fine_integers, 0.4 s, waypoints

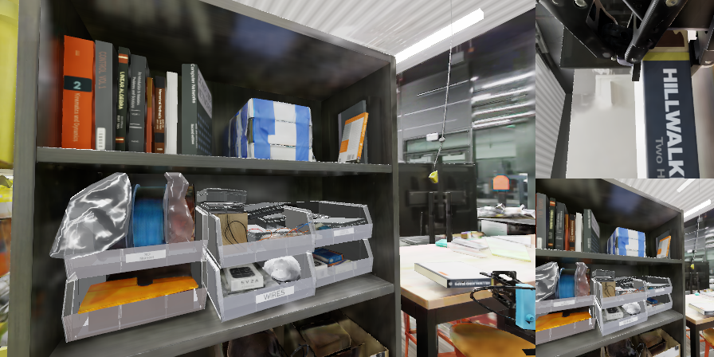R 697 253 62, 41 91 2, -2 3 -100, 38. Camera -534 89 446, 61 79 3, 79 -61 0
69740,25258,6238,-15180,3558,-3086,3820

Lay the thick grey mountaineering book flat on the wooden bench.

70069,25760,4865,-15221,2899,-2345,0
